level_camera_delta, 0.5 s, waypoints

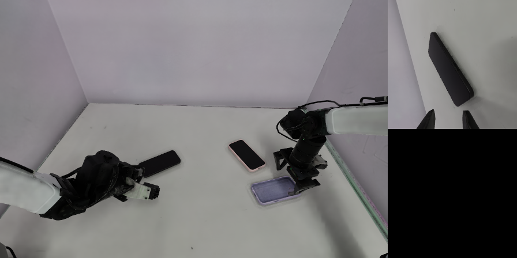R 312 545 386, -3 100 0, -25 -1 97, 94. L -167 532 393, 39 56 73, -26 83 -50, 30. Camera 594, 1 66 76, 100 -1 0

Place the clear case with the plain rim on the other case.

R508496490498500496501 L489520490493498506501
